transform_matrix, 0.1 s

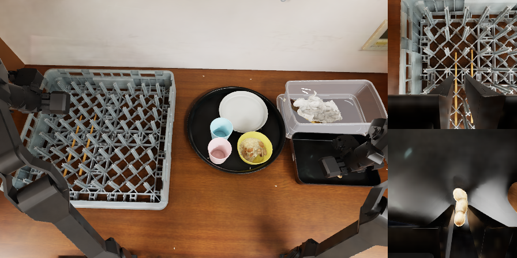R 284 -446 22, -2 1 -100, 16 -99 -1, 14. L 434 477 200, 38 0 -92, -3 -100 -1, 13. Camera 56 40 805, 44 0 -90, 0 -100 -1
right matrix: 0.986 0.163 -0.017 0.284 0.164 -0.986 0.011 -0.446 -0.015 -0.014 -1.000 0.022; gripper: 0.014
left matrix: 0.923 -0.035 0.383 0.434 -0.038 -0.999 0.000 0.477 0.382 -0.015 -0.924 0.200; gripper: 0.013

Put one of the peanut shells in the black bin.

right matrix: 0.986 0.163 -0.015 0.283 0.164 -0.986 0.012 -0.445 -0.013 -0.014 -1.000 0.024; gripper: 0.027
left matrix: 0.924 -0.035 0.382 0.434 -0.038 -0.999 0.000 0.477 0.381 -0.015 -0.924 0.200
